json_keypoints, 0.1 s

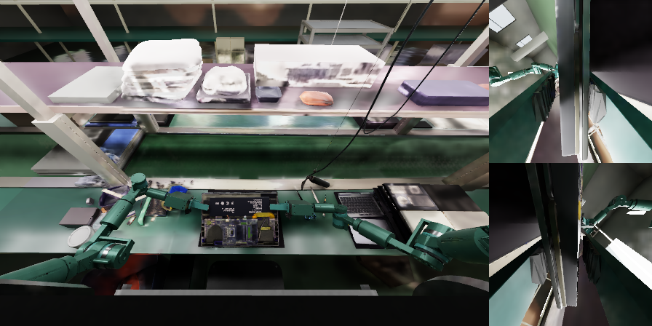R 385 -130 116, 9 99 -12, -55 15 82, 34. L 383 185 119, -14 -95 -27, 59 14 -80, 33. Base. Camera 60 1 821, 64 0 -77, 0 -100 0
{"right": {"points": [374.4, -248.7, 129.7, 400.0, -133.9, 93.8, 370.3, -126.1, 137.9]}, "left": {"points": [399.5, 299.8, 150.9, 398.4, 189.1, 97.6, 367.6, 181.7, 139.6]}, "base": [0.0, 0.0, 0.000]}

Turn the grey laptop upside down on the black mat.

{"right": {"points": [381.6, -246.0, 123.0, 408.9, -135.4, 77.9, 385.8, -123.5, 120.7]}, "left": {"points": [406.5, 295.9, 141.7, 409.0, 190.2, 77.7, 377.9, 176.7, 126.1]}, "base": [-0.1, 0.0, 0.000]}
